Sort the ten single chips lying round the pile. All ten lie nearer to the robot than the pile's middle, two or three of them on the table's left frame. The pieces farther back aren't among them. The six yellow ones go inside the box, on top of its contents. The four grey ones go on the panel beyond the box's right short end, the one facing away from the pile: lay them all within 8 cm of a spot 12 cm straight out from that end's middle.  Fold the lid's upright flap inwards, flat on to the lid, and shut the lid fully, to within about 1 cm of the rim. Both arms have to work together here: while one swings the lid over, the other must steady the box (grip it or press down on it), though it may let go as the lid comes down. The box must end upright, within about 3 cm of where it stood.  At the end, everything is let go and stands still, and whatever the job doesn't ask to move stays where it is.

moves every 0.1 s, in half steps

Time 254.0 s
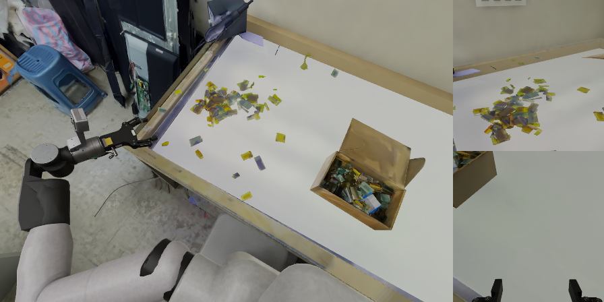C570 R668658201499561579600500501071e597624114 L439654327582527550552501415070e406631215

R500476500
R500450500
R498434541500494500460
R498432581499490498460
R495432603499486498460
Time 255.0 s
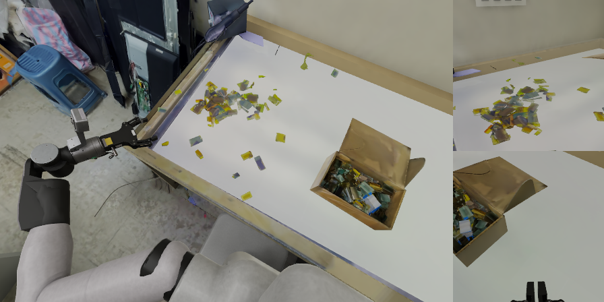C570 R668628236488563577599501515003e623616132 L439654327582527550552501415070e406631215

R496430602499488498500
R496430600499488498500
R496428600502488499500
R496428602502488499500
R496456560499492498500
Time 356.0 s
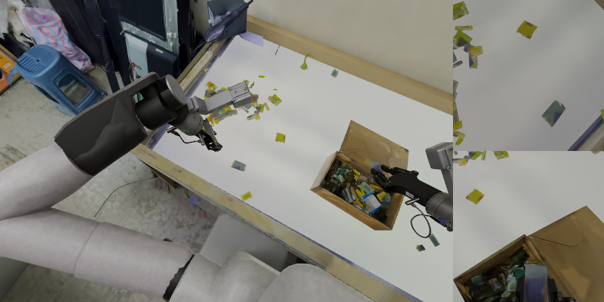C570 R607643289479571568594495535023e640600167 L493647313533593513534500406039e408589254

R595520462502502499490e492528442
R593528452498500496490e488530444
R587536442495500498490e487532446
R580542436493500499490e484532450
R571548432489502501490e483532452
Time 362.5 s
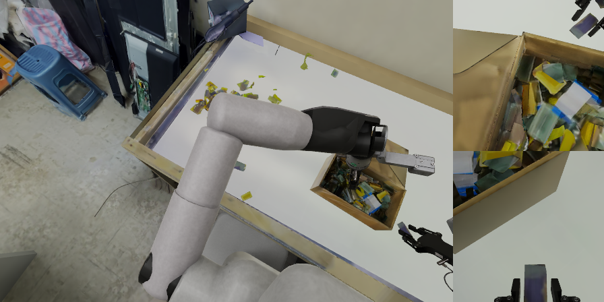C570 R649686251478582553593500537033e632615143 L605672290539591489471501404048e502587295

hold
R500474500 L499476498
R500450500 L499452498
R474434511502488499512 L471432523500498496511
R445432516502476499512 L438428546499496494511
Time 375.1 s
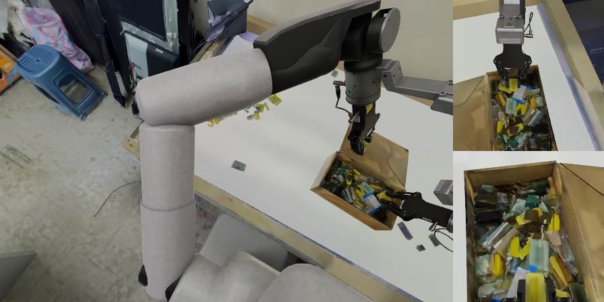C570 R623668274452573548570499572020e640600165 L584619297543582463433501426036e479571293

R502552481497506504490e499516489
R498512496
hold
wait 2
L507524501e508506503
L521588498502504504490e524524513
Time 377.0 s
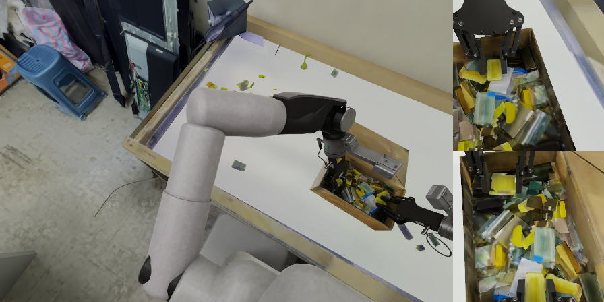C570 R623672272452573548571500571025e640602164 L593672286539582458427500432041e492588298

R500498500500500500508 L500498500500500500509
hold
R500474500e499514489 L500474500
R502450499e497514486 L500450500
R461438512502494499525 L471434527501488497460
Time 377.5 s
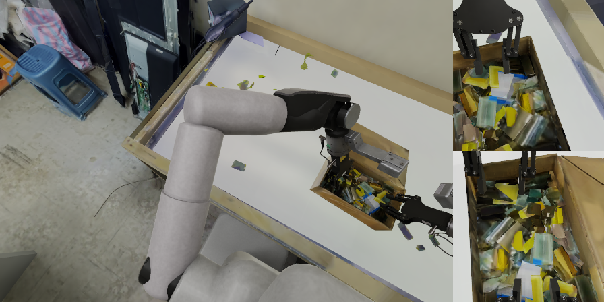C570 R622666272452573548571501571034e640603164 L592666286540582458428500431040e489585298

R424436522498488496525 L441432551499476498460
R402428528497484495515 L425430566499470498472
R404426527499484494500 L424430564499472498492
R404428527499484494500 L423432562499472498500
R406430526499484494500 L423432562500472496500
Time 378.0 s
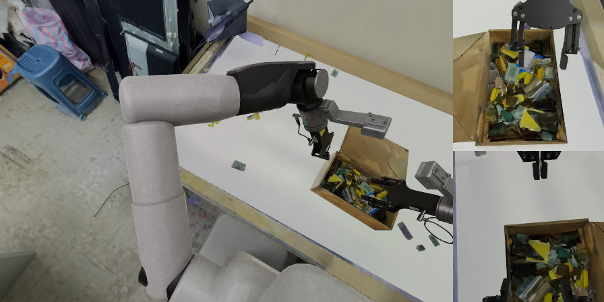C570 R598649278449576539562501579053e640596171 L574648302550581469447500415002e467577296

R444458517500490496500 L455458535501484497500
R483486506 L486486512
L498502496
hold
hold
L494504510500496500500e494504501
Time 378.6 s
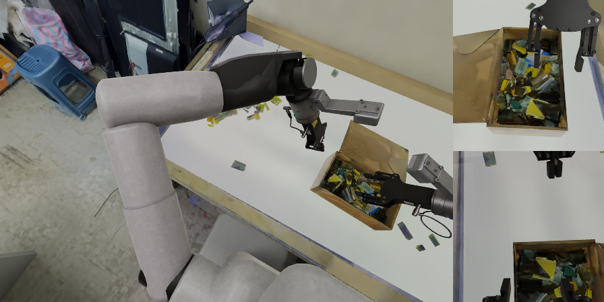C570 R594645280448577538559500580053e639593175 L570645305553580472452501412002e459577294

L479508539498484496500e470516502
L457514577498470492500e440532500
L431526605499458489500e415546495
L405538620499448489500e399558485
L380550623498442492500e391566473
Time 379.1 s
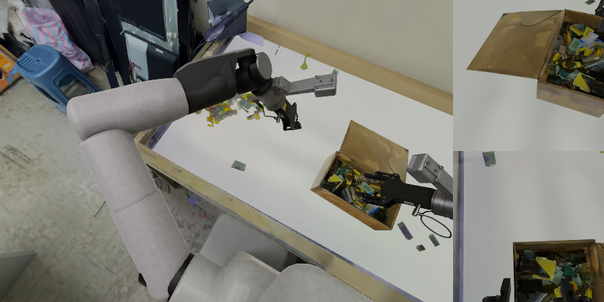C570 R594645280448577538559500580053e639593175 L554650329565576493484504401002e442586292

L362560614496440493500e392572462
L352568597496442495500e399572449
L353572577495446498500e413566445
L369566555495454498500e429558446
L396554533496464500500e448544452
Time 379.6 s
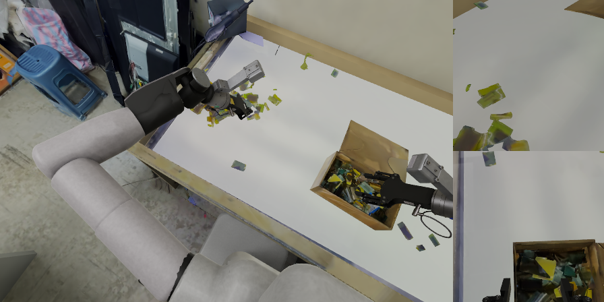C570 R594645280449577538559500580053e639593175 L520666351564574522531501405002e421602281

L436534516498478501500e469526468
L477512502500492500500e487510486
L496502500
hold
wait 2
R496504506e500500509
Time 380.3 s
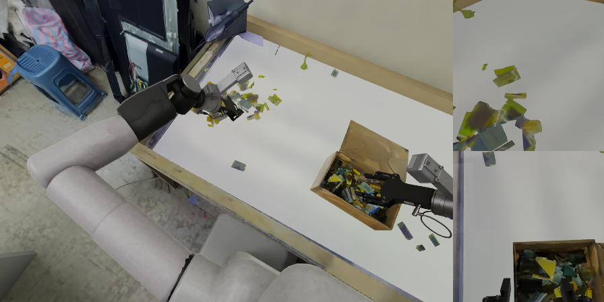C570 R594645280449577538560500580053e639593177 L514669352562574525538500407002e417605277

R484520521497498495500e500496531
R461542539495494489500e499494567
R434562552491490487500e495498598
R404580558491488487500e486510622
R371590559492484488500e477528638
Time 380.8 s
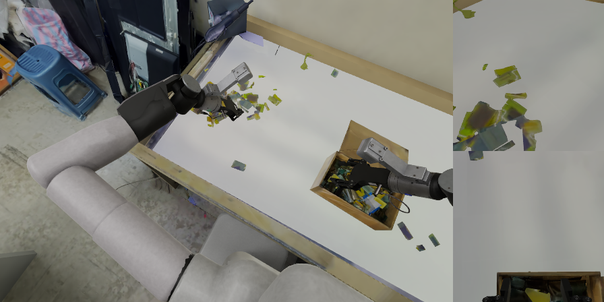C570 R583656292456583534557496582053e638592193 L514669352562574526538501407002e417604277

R339594548493480495500e462548645
R315592537496478500500e449566641
R304582518495478504500e438580628
R305564502495480509500e432584607
R324544491497484512500e436578583
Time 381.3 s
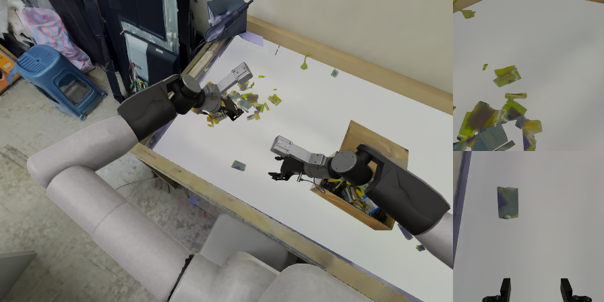C570 R536676301452584525542498591053e625609227 L514669352562574526538501407002e417604277

R361528485499488512500e447562555
R413514487497494508500e467540532
R463506492e484518512
R490500498
hold
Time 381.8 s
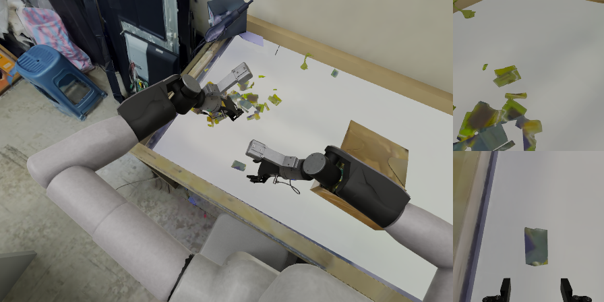C570 R522679300447582522539500592053e617616234 L514669352562574526538501407002e417605277

hold
R496500497
R496500497
R496500497
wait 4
R488504503
R478506509
R474508511502498499500
R478508511
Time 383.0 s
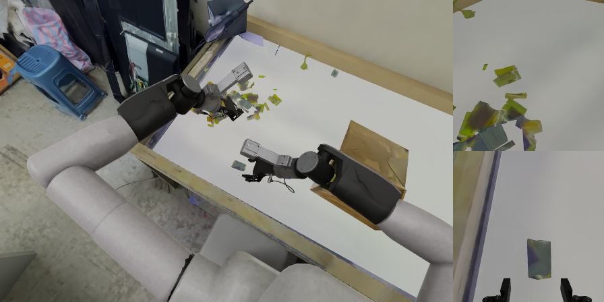C570 R517680301447582522538500593053e615617236 L514669352562574526538501407002e417605277

R488506508
R490508507
R488508508
R486510507
R487508506
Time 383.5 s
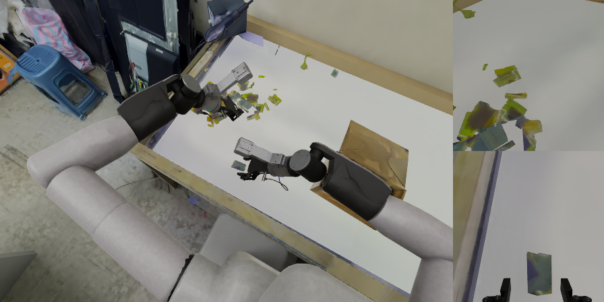C570 R513681302447582522538500593053e611618239 L514669352562574526538501407002e417605277

R487508506
R490508507
R492508506500498500500
R497506504
R501508502
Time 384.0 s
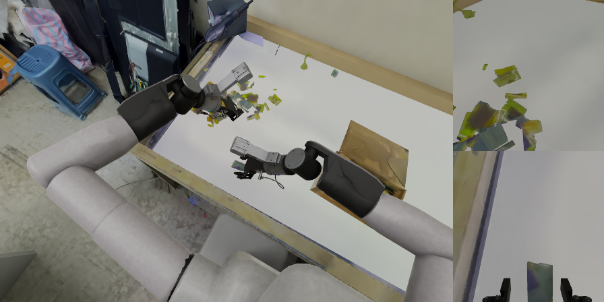C570 R511682303446581521537500593053e609619240 L514669352562574526538501407002e417605277

R501510502
R499514503
R499514503
R499512503
R500512504
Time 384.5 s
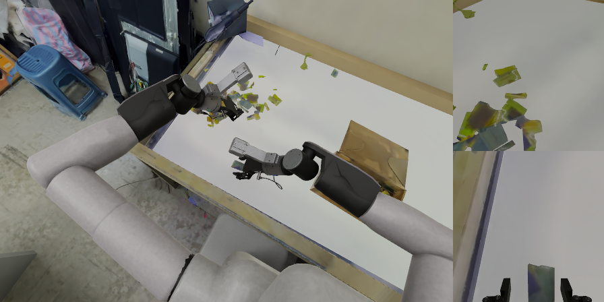C570 R510684304446581521537500593053e608620240 L514669352562574526538501407002e417605277

R500512504
R501510502
R503510501
R504512503
R502514504
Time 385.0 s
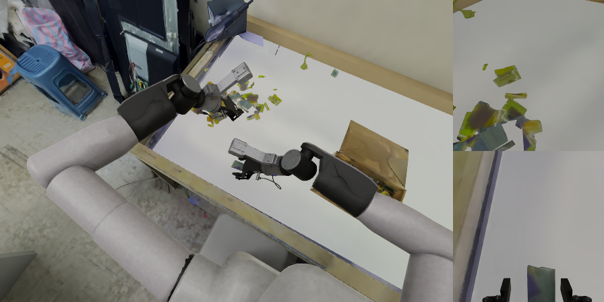C570 R510686304446581521536500593053e608621241 L514669352562574526538501407002e417605277

R501510502
R503506501
R503506501
R504506500499502498460
R504506500499502498460
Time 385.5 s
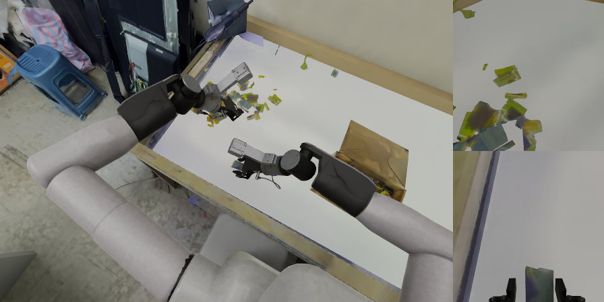C570 R509687304446581522537500593035e608621241 L514669352562574526538501407002e417605277

R504506498499500498460
R502506499500500500473
R502506499500500500473
R504504498499500498473
R504504498
R504506500
R504504500
R504504498
R504504498
R504504500
R504504500
R504504498
R504504498
R504504500
R504480500
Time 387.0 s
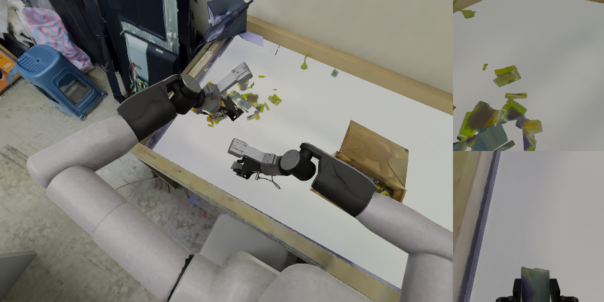C570 R510687304446582521537500593029e609621240 L514669352562574526538501407002e417605277

R504454498
R538432490503508501490
R574424484504518503490
R597424479503522501490
R594422478503520501490e572460433
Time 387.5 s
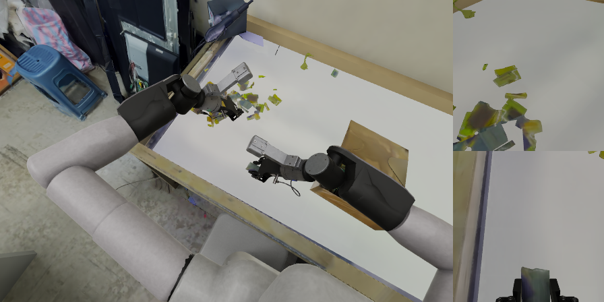C570 R524672298449582526547502588029e620616231 L514669352562574526538501407002e417605277

R594422478503520501490e566450430
R599424480504522498490
R597424479504522500490
R594422478504520500490e547446415
R596422478504520500490e541434411
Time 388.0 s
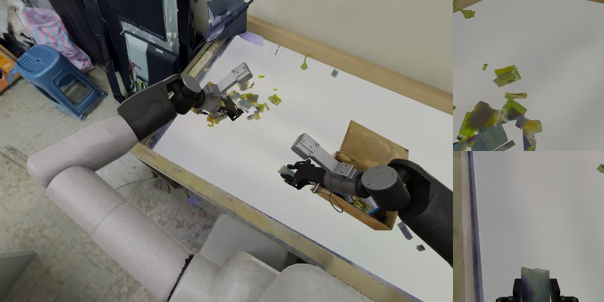C570 R547655291454582534563502578029e633606213 L514669352562574526538501407002e417605277

R600422482505522497490
R560452491504514498490
R518478500504504500490
R500492500
R501494502
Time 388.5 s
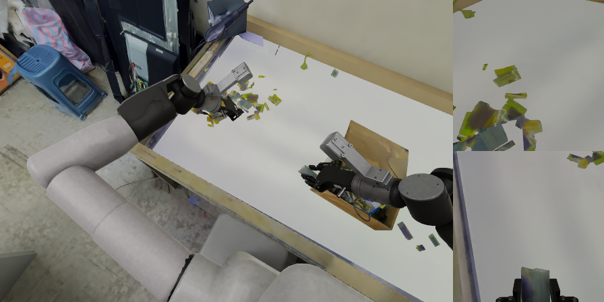C570 R558648289458582538568501573029e637601203 L514669352562574526538501407002e417605277

R499494503
R499494503
R498494501
R500496500
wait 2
R513500505502502499490e503500492
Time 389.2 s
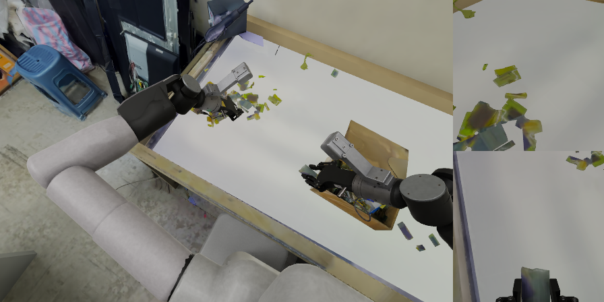C570 R558647289458582540568500573029e638601201 L514669352562574526538501407002e417605277

R554502514503510501490e509500469
R608508521504520503490e518502438
R663514518505528502490e521506407
R700520500504534500490e518512387
R720530472502536499490e509518373
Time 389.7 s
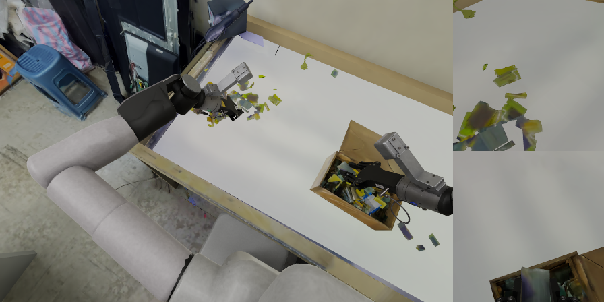C570 R593650291466579551581497559029e641602183 L514669352562574526538501407002e417605277

R722540440500534500490e497522368
R706552410498530501490e487528368
R679558392495526503490e478532382
R640560389493522504490e474532401
R596552406493518504490e475526426
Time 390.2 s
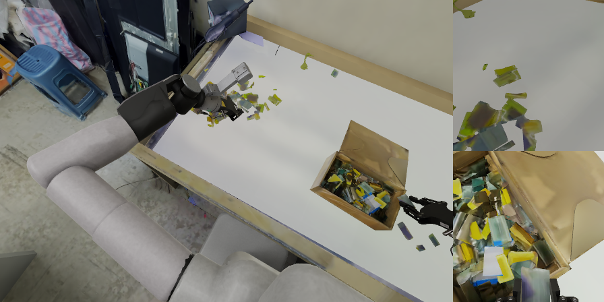C570 R637662269478581554592498540029e638609155 L514669352562574526538501407002e417605277

R551536437493510504490e482516455
R519518471496504502490e492506484
R503506492
R499504498
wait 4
R513512500e502500504
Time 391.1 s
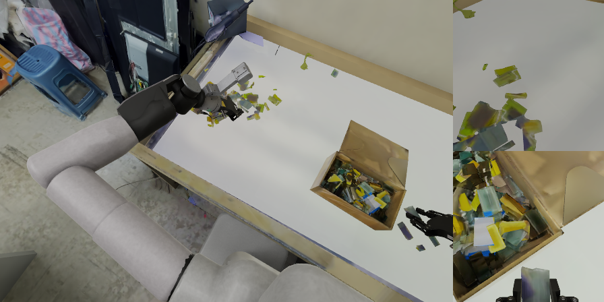C570 R642666263479582554593500537029e636611150 L514669352562574526538501407002e417605277

R547538495501500502490e504500509
R582574485e507502514
R600598467e507504519
R589600454494502501490e506508517
R560574459494502501490e505508511
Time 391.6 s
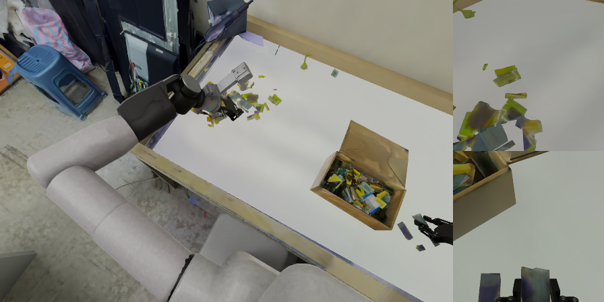C570 R660682258478581554593499538029e637611153 L514669352562574526538501407002e417605277

R523534480e502504504
R504510494
hold
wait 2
R498498501500500500514
R500498500500500500511
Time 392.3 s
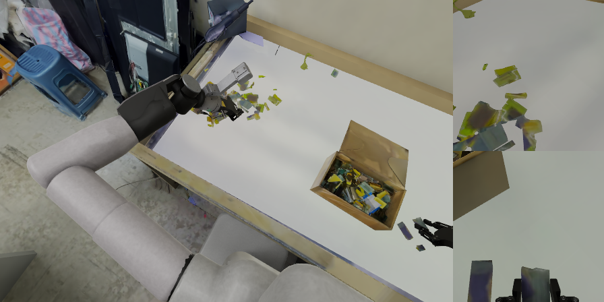C570 R663686256478582553593500537033e637612154 L514669352562574526538501407002e417604277

R500498500500500500509
L500498500
R500474500 L500474500
R500452500 L500452500
R462432505507490501495 L543432492504512494500
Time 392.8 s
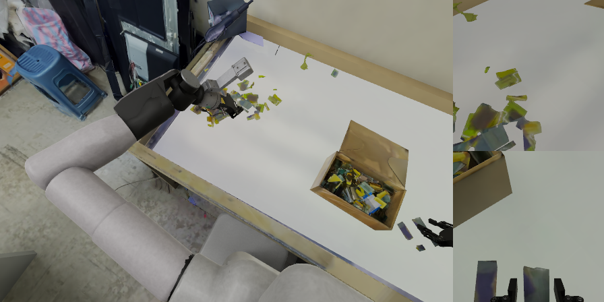C570 R661680256477582553592501539038e637612152 L515664351562574525537500407002e418603278

R421428507512480503495 L582428485504524489500
R403428507514476506500 L598428481504528489500
R404428505514476506500 L597430484504526489500
R404428505514476506500 L598432481504526489500e548474539
R404428505512474507500 L596434482504526489500e552476539
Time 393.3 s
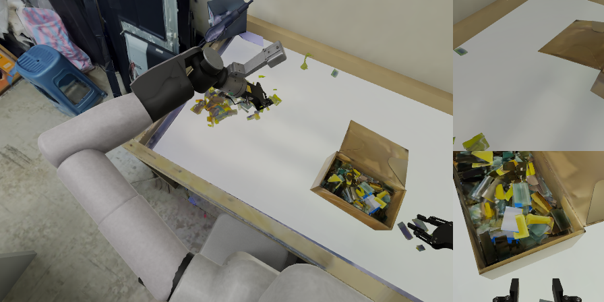C570 R637663257461574555582501558035e634612146 L539645346574567510514500401002e427596286

R445458502509486505500 L556464488501514493500
R486486503 L519490497
hold
hold
hold
L508506503498502501500e510498506
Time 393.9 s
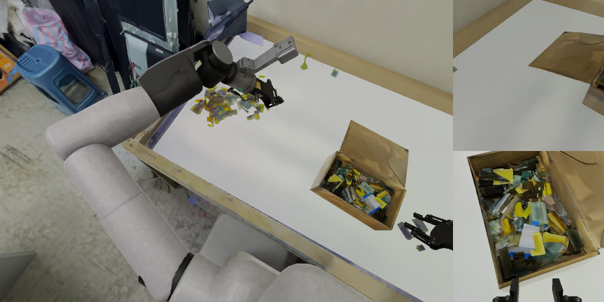C570 R633659257458572555579500561035e633612145 L544642346575565508510500400002e432595289

L525518510497506499500e529494519
L551536517496510497500e555494535
L574562519495512498500e584498548
L596582515493516499500e610508555
L615594504495522498500e631524554
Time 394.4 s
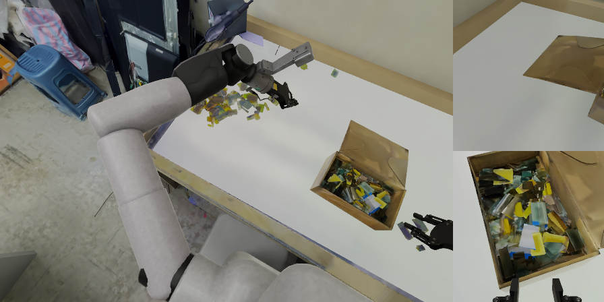C570 R633659257458572555580500561035e633612145 L562654350578562497498497400002e450595298

L628602489496524493500e643540546
L636604469497526490500e646556531
L632602451500528491500e641568515
L624588435503526488500e627570500
L606572430503522488500e606564488
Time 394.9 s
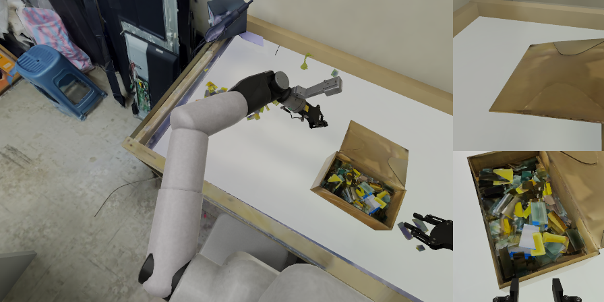C570 R633659257458572555580500561035e633612145 L595675339582553479475499403002e483608304

L580554436500520491500e582554485
L550530460499512494500e549536487
L518514487e520514495
L504502498
hold
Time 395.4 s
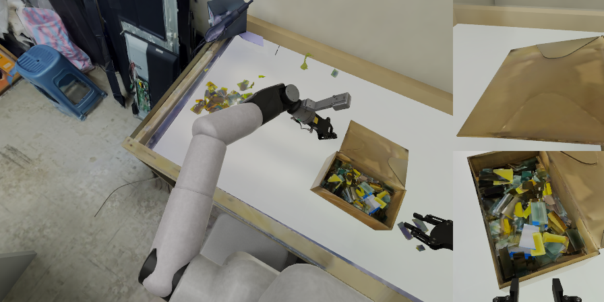C570 R633659257458572555580500561035e633612145 L604681332582550473468500405002e493615302

hold
hold
R491502500500494500500e502498504
R468508502504484505500e505498511
R440516505507474510500e509498518
R425524501509466513500e511498522
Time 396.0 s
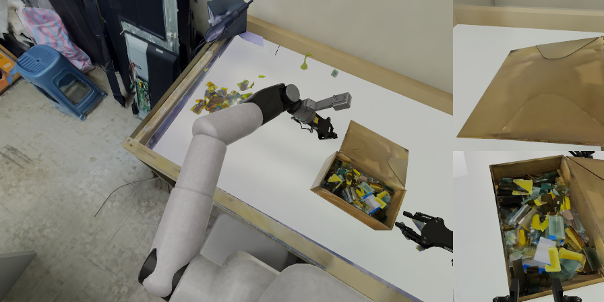C570 R624660258447567553570499571035e634612147 L604681332582550473468500405002e493615302

R420526497510466515500e511502523
R431522496509472513500e510506520
R454516496505482511500e506506513
R480510496500492504500e504506507
R496506497
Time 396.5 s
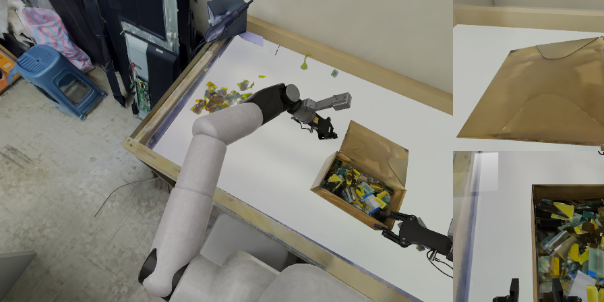C570 R612663258433559546557500582035e636612151 L604681332582550473468500405002e493615302

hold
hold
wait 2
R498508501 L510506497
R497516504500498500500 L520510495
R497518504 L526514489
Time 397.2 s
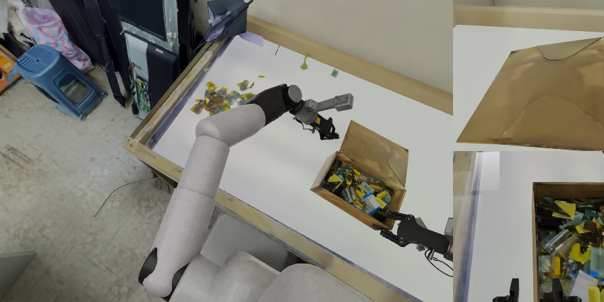C570 R612665258433559545556500583035e636612152 L607682332582550473468501405002e496616301

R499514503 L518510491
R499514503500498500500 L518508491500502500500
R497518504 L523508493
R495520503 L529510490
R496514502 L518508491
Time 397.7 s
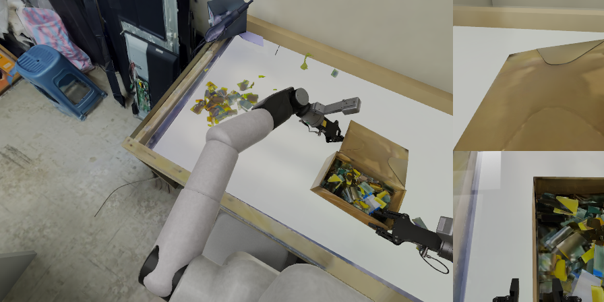C570 R611668259433559545555500583035e637613153 L612683330582550472467501406002e501619299

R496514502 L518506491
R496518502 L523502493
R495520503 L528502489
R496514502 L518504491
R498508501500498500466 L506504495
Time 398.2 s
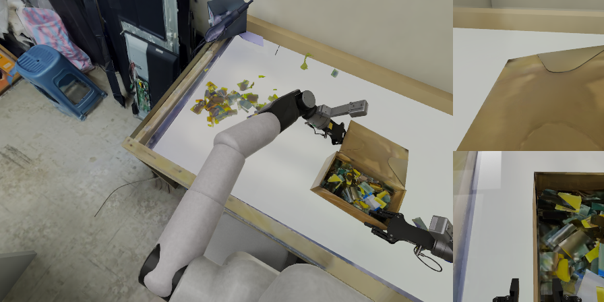C570 R610672259433559545555500583028e637613154 L617684328582550472467501406002e506621296

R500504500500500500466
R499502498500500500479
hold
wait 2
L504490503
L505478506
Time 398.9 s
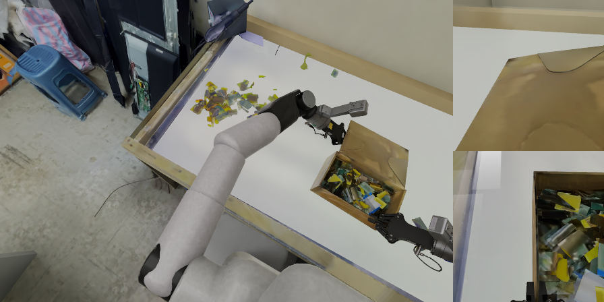C570 R611672260433559545555500583003e637613154 L617683328582551472467500405002e506621296

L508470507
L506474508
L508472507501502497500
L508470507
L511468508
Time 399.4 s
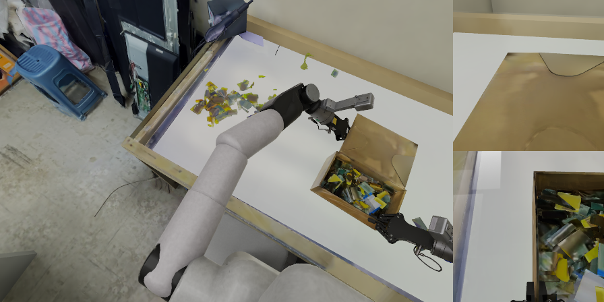C570 R610672259433559545555499583003e637613154 L618677330582550471467500406002e507620296

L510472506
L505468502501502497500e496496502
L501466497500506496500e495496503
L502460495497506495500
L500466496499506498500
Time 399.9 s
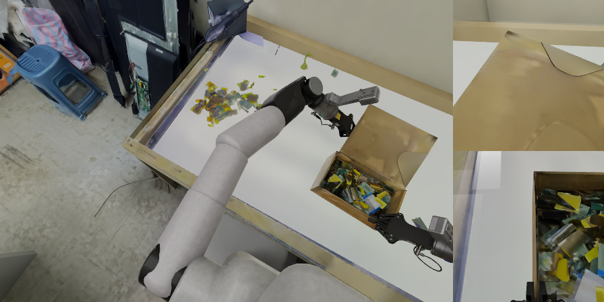C570 R611672259433559545555499583003e637613154 L618671330581549469464500407002e507618296

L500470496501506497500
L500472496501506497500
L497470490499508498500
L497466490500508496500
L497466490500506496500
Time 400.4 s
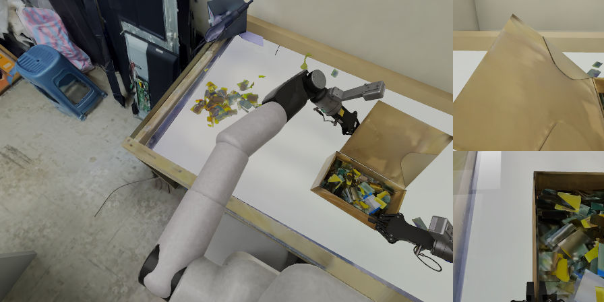C570 R611672259433559545555499583003e637613154 L617664328580547463458500409002e507616296

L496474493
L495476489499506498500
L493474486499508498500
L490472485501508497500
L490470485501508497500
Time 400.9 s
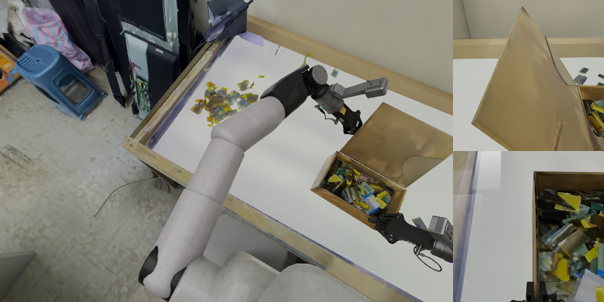C570 R611672259433559545555499583003e637613154 L615659324579546459453500412002e504612298

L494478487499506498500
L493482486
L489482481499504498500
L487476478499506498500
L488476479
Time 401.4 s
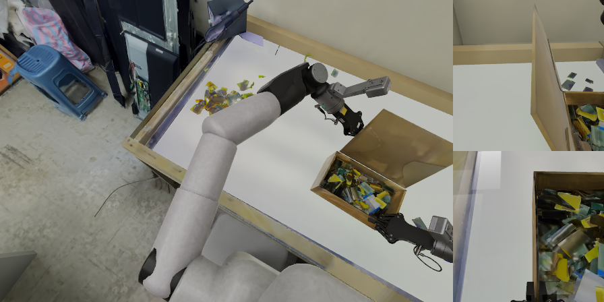C570 R611672259433559545555499583003e637613154 L613654320577545456450500413002e499608300

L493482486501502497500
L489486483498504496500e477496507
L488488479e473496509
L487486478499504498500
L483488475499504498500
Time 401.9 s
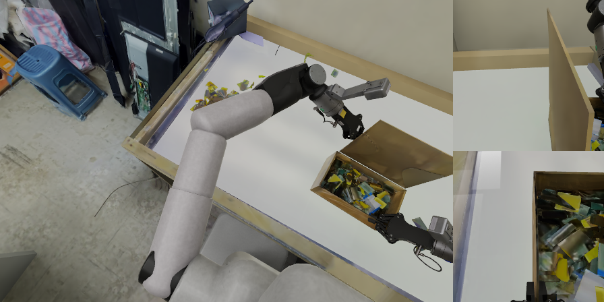C570 R611672259433559545555499583003e637613154 L610651316577543453448500415002e493605302

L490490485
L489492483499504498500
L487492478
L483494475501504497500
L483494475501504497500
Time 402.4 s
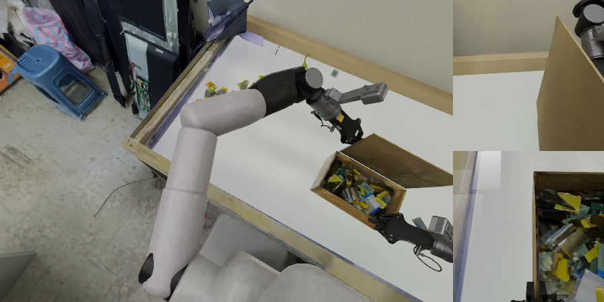C570 R610672259433559545555499583003e637613154 L607649310577541451446500416002e487603303

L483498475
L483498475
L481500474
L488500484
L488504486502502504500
